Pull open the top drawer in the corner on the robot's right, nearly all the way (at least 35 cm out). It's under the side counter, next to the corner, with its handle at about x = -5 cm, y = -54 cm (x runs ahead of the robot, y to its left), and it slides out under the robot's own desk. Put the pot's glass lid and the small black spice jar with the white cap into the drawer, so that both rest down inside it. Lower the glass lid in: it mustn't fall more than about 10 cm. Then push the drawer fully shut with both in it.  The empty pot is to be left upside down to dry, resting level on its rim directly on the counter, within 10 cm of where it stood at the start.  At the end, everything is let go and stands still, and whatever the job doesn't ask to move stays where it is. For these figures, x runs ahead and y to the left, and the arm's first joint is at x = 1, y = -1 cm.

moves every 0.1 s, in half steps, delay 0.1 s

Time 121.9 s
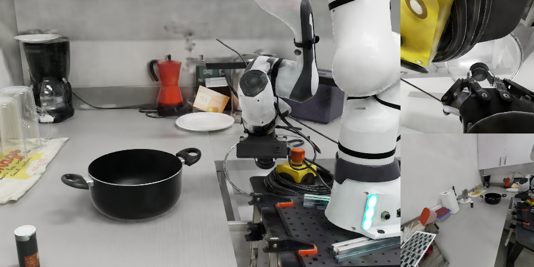C519 R550637579519582554403508523045e555480514

R513548477445510501490
R509546476448508501490
R506538479459504503490
R512538478459508503490
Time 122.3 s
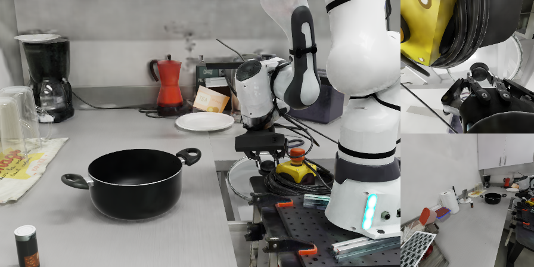C519 R552644577523592530405515527045e556483521

R515542478456512503490
R522542485462526503490
R535540494470538503490
R541536505480544501490
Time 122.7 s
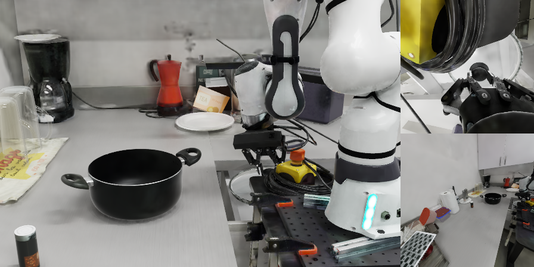C519 R554649577524596511408519533045e559486527

R541534511489548498490
R540532513491550498490
R536532511494552497490
R533534511496554496490
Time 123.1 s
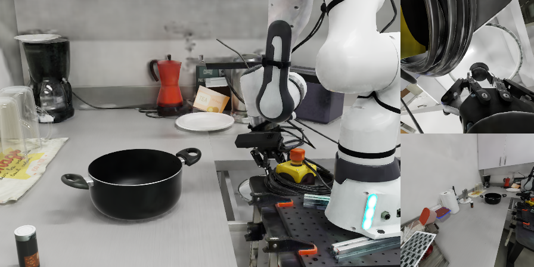C519 R562655581526596500420522557045e563491534

R534536513496556496490
R533552514497556494490
R533568517498556493490
R523560508497542494490e490554540
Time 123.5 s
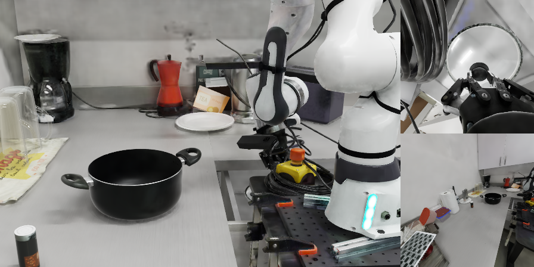C519 R567660585528596494437523574045e564496539

R520570505497536494490e482564540
R519572504500532494490
R519568504501528493490
R519562504501524493490
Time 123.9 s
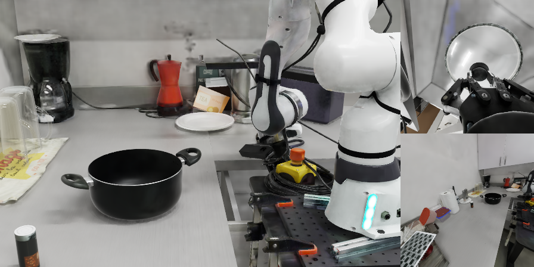C519 R570669588528595489451524584045e563505545

R511542500501516496490
R504536496500512497490
R501528493499508499490
R498526490499506499490
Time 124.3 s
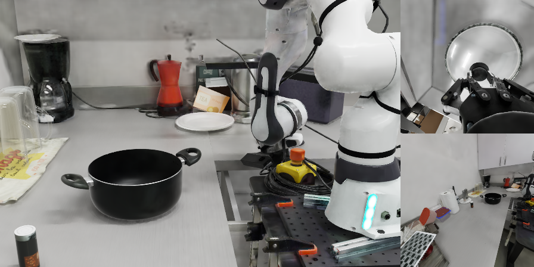C519 R572677590529595488458524588045e561512549

R500524489
R499522486
R499522486
R499520486
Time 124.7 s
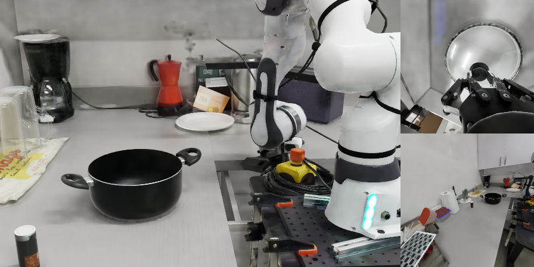C519 R572680590530595488458524588045e561515550

R499520486
R499514483
R499508483
R499502483
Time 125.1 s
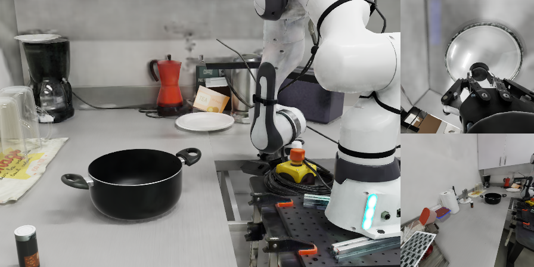C519 R572683591530595488458524588045e560518551

R499502483
R499502483
R499500483
R502500483
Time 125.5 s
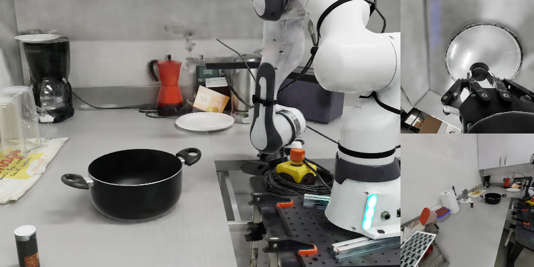C519 R572683591530595488460524588046e560518551

R504500484
R504500487
R502498489
R502498491
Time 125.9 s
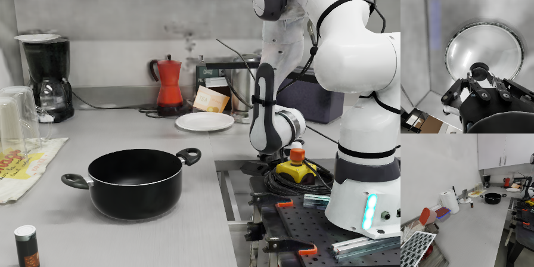C519 R572684589530595487460524588045e560518551

R501498496
hold
hold
hold
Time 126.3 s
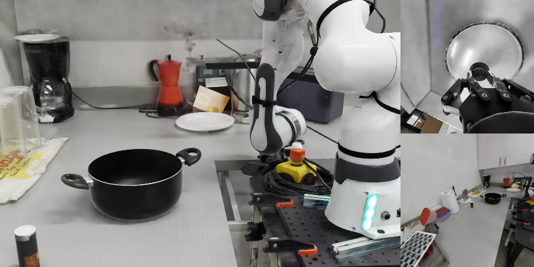C519 R572684589530595487460525588045e559518551

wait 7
R500496500500500500519
R500496500500500500519
R500496500500500500519
R500498500500500500511
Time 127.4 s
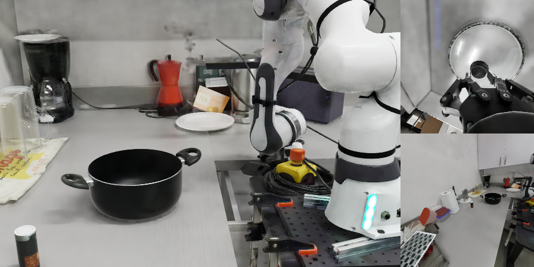C519 R572683589530595487460525588057e559518551

hold
R501506499
R501506499
R500506500
R501506501
R501506501
R500506503
R500506503
R489482503
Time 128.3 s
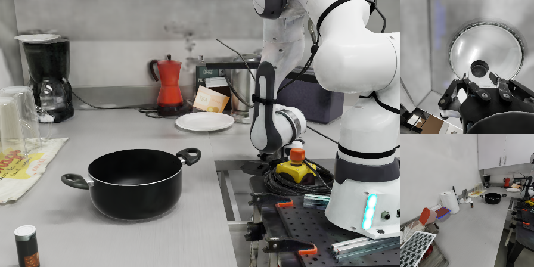C519 R572683588530595487460525588064e559516550

R478456504
R466432504
R456412503
R444394492501496501500
R436384481500492503500
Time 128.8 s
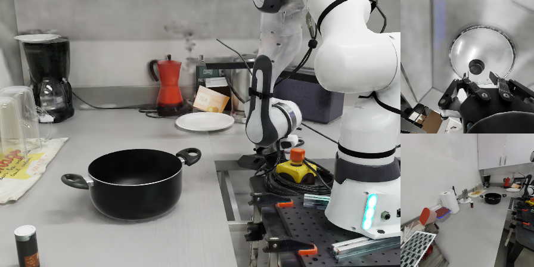C519 R569676590531594488459525588064e558512548

R424376468499484501500
R418370459499476501500
R416364464499468501500
R420362469499460501500
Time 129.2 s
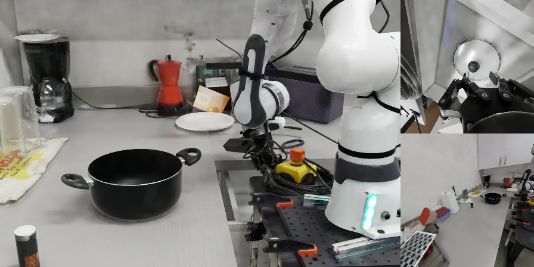C519 R557661589531594490452525584064e557500539

R425358478500456503500
R430358484501452501500e523408404
R457396488501466501500e518432427
R481434488500480500500
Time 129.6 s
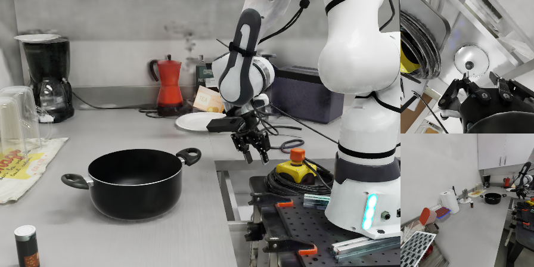C519 R544642587532595497435525572064e558488528

R501468490500490500500
R511490497
R511496500
R507494501
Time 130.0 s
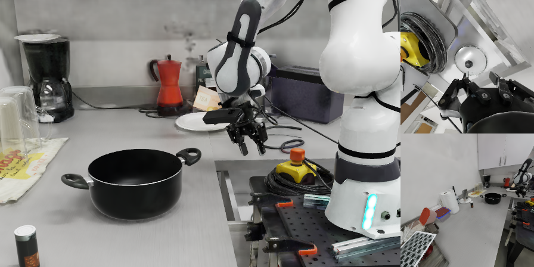C519 R542637585533595498431525567064e559483523

R503494503
R500494503
R497494503
R497496503
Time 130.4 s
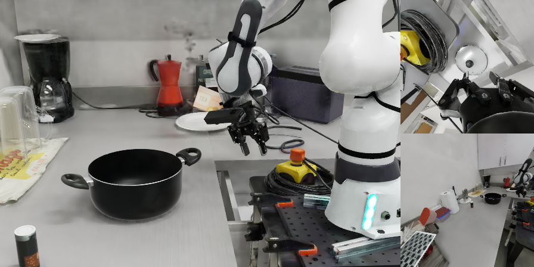C519 R543637585533594498430525567064e559483523

hold
hold
hold
hold
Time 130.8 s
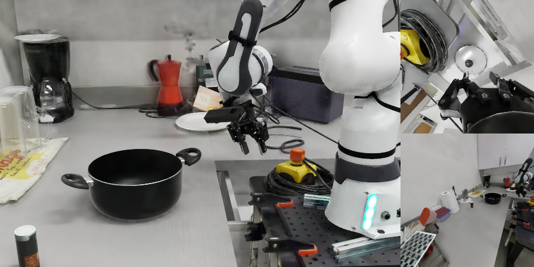C519 R543636585532595499430525567064e559483522

hold
R470470483496486502524
R438440464492472503524
R410412447490460505520
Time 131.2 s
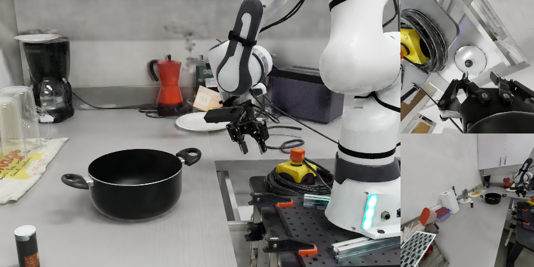C519 R541635585532595500427524564072e559482521

R397392432487454505511
R395392419485452505500
R396398412483452504500
R410422414485458502500
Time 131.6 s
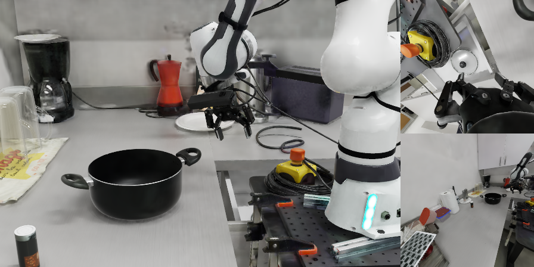C519 R525622578528596504413524544088e562476512

R422444420485464502500
R432460423485470502500
R454476444487480502500
R452482442489480500500
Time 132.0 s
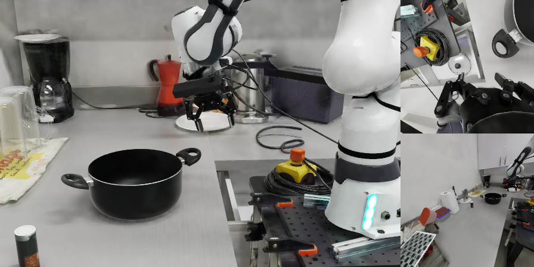C519 R512613567526596505406524525088e563472504

R448484438489480500500
R436482428487476499500
R448484438489482500500
R445484439489482500500
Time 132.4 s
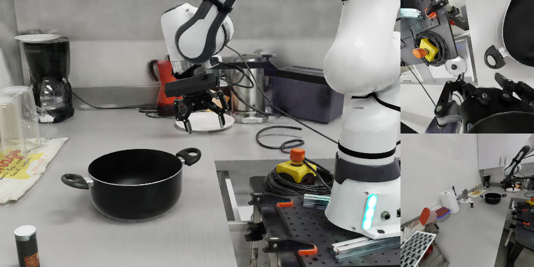C519 R504611559524597505404524513088e563472502

R441486437489482500500
R434488430487478499500
R445490441490484499500
R441490440489484500500
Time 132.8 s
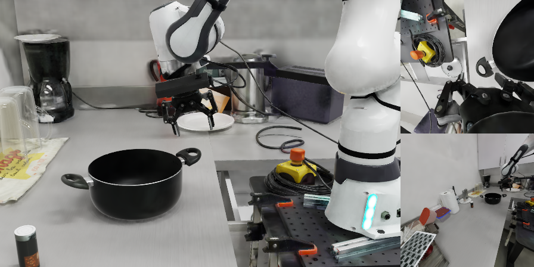C519 R497610551523597505403523501088e562471499

R435490437487482499500
R427490432487478499500
R438492443487484499500
R435496440487484499500
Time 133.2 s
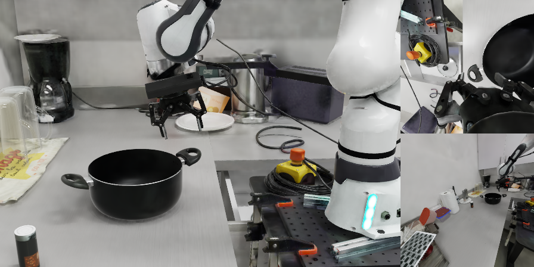C519 R489608542521598505403522491088e561471498

R432500438487482499500
R422502431487478499500
R434504442487484499500
R432504438486484498500
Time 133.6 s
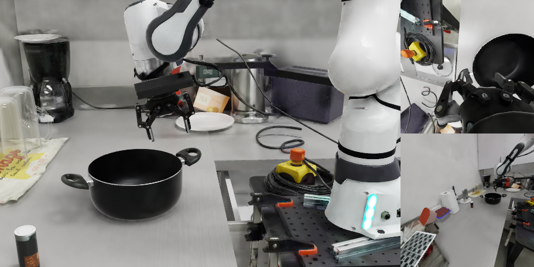C519 R481607534519598506404520480088e559472496

R428504436486482498500
R421502430486478498500
R433502440487484496500
R431504436486484498500
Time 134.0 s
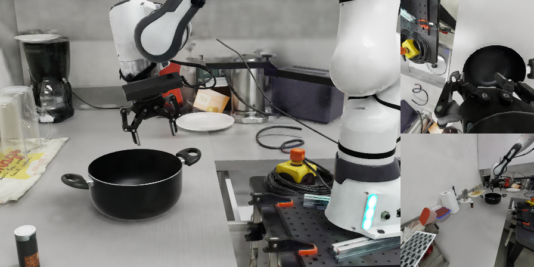C519 R473607526518598505407518469088e556473496

R428504434486482498500
R421502427484478496500
R434502436487484496500
R431502433486484498500e452526505
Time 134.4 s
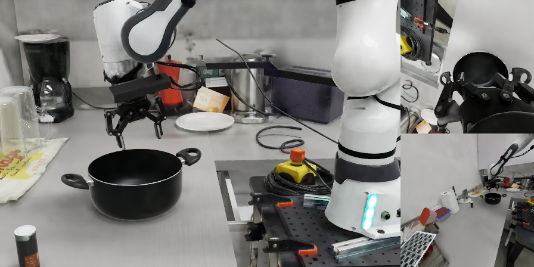C519 R465606518516599505410517459088e552474496

R428504434486482498500
R421502427484478496500
R437504442487484496500
R434506439487484496500
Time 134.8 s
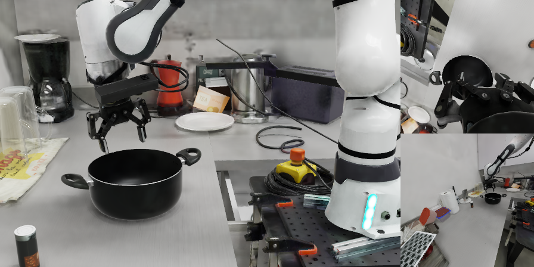C519 R456605509515599504415514449088e548476495

R429506435487482496500
R422504425486478495500
R435504437487484496500
R432506435487484496500
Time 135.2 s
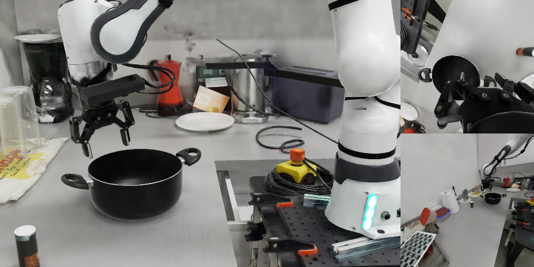C519 R448605501514599503421512440088e543479495

R429506435487482496500
R422504428487478496500
R435506440488482495500
R432506438490482496500
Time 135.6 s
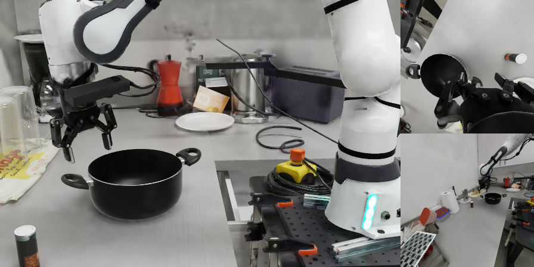C519 R439604492512599500427509432088e538483495

R428506436490480496500
R421506430490476496500
R435506443490482496500
R433508440490482496500
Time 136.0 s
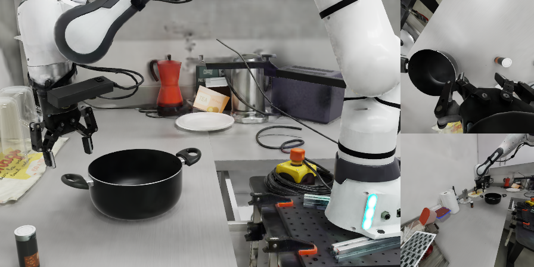C519 R431603483512599499435507425088e532487494

R430508441490480496500
R424506435490478496500
R435508443490482496500
R440508447491484495500
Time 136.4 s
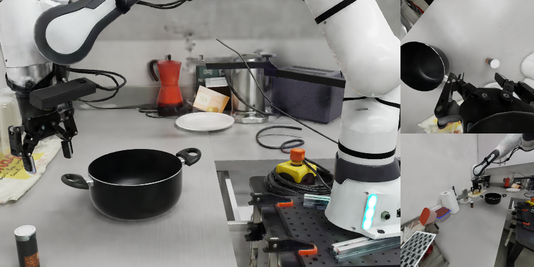C519 R422603474511599498444504417088e526493492

R446510455491486495500
R450508460493488496500
R456508465493490496500e461550486
R463510469493492496500
